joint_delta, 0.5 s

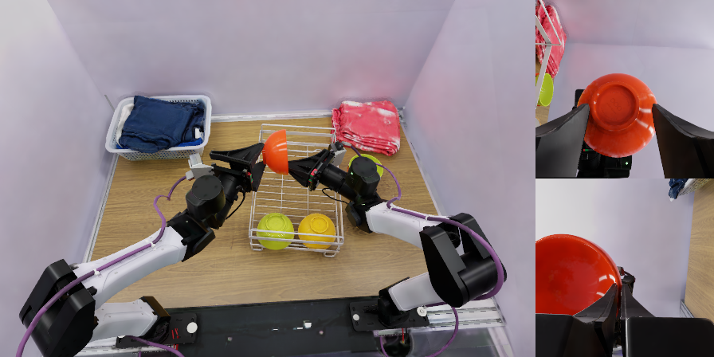R joints 20 83 35 51 -31 93, 335 -56 261, 63 77 4, -1 6 -100, 5. L joints -46 73 43 31 -22 -94, 324 20 316, 92 -40 1, 2 7 100, 66. Camera -134 25 896, 56 -3 -83, -6 -100 0

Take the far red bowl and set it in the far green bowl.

R381420591175403325495 L583488409636681601501
